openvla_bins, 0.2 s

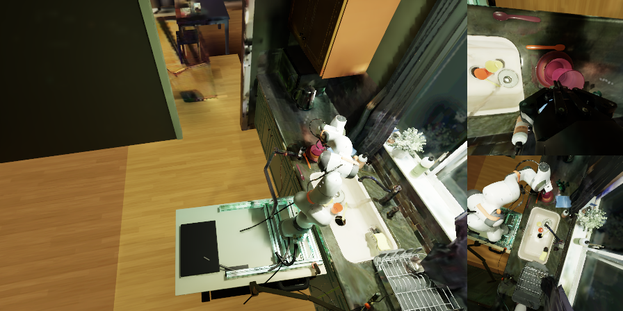R 720 -80 1968, -2 50 86, -18 -85 49, 3. Camera 1702, 0 -60 -80

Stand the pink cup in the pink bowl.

128 128 128 128 128 128 0
